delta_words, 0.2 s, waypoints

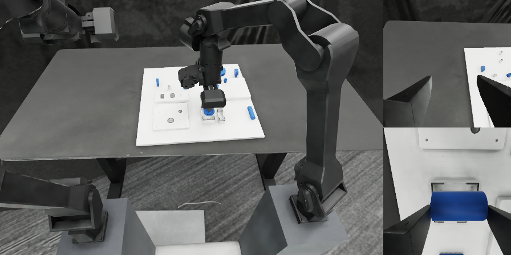R 46 456 495, 0 100 0, -8 0 100, 54. L -256 257 509, -5 66 75, 100 -1 7, 49. Camera 533, -1 76 65, 100 1 0

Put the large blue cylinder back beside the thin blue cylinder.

R right 14 down 2 away 3 tipaway 1 tipright 1 close 7 L right 0 tipaway 0 open 1
